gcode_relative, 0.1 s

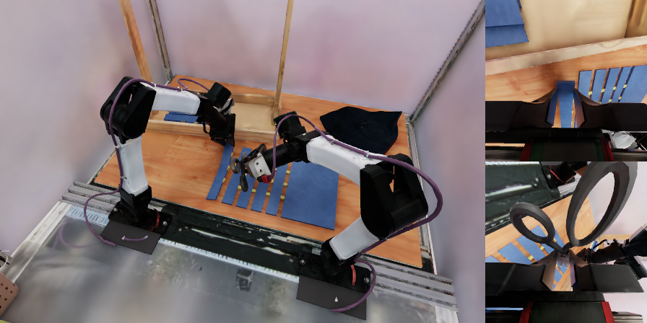R 179 13 154, -30 83 -48, 42 56 71, 26. L 360 122 45, 42 -27 -87, 1 -95 30, 36. Camera -325 -133 810, 61 18 -77, 28 -96 0

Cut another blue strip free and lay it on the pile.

T1 G91 G1 X-2.2 Y1.0 Z1.2 A0.2 B-0.4 C0.2 S0.0
T2 G91 G1 X-2.3 Y8.8 Z17.6 A3.0 B0.1 C-2.8 S19.5
